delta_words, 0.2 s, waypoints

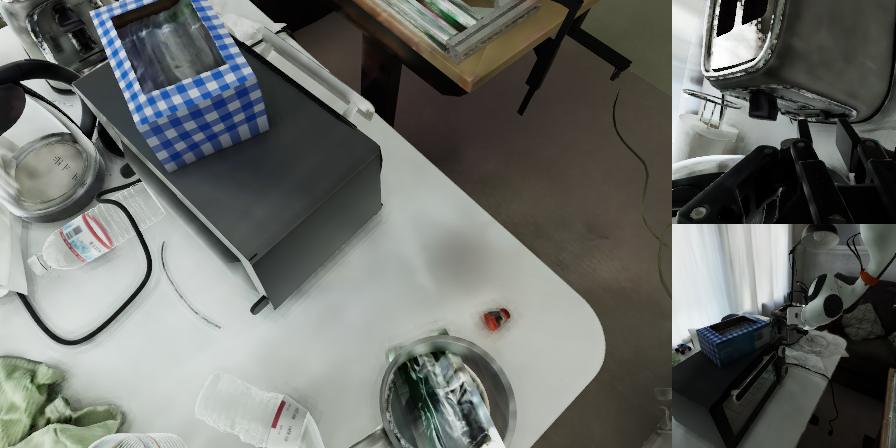R -350 452 649, -81 59 -8, 46 70 55, 25. Camera 610, -1 89 45, 100 2 0

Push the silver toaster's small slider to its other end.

R right 16 up 12 away 5 tipaway 0 open 1
